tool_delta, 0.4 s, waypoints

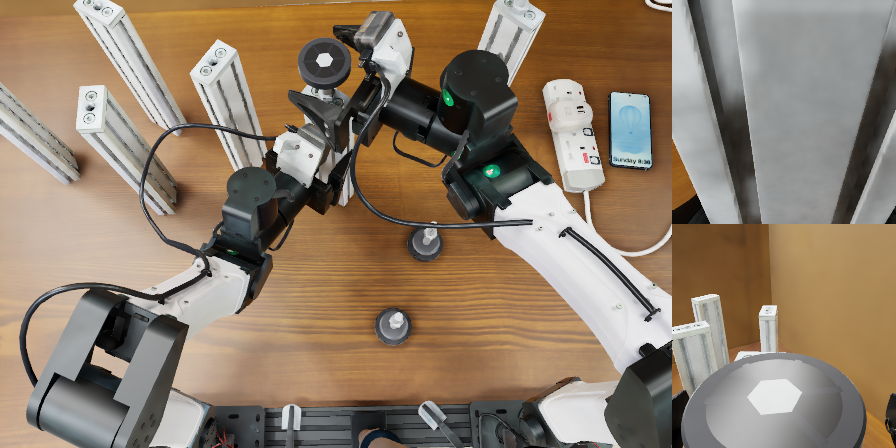R -26 548 365, -87 3 50, 50 1 87, 94. L -15 733 362, 57 19 80, 82 0 -58, 60. Camera 911, -2 95 31, 100 2 0

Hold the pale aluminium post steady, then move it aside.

R508484492579503499501 L500500500500500500483
